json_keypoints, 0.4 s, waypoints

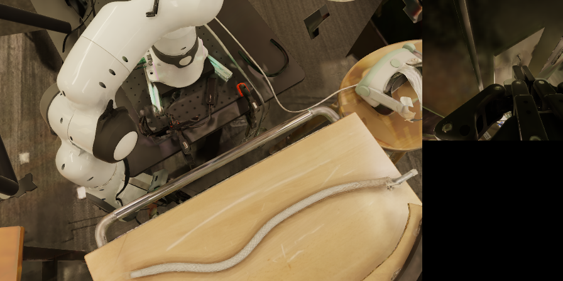R 326 -116 249, 68 60 -43, -54 1 -84, 5. Camera 507 -175 1514, -29 16 -95, 48 88 0
{"arm": {"points": [244.7, -188.1, 300.4, 332.5, -115.8, 260.1, 318.9, -115.6, 238.7]}}

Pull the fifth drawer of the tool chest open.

{"arm": {"points": [160.7, -186.0, 301.9, 246.7, -114.1, 258.0, 235.6, -114.1, 241.0]}}
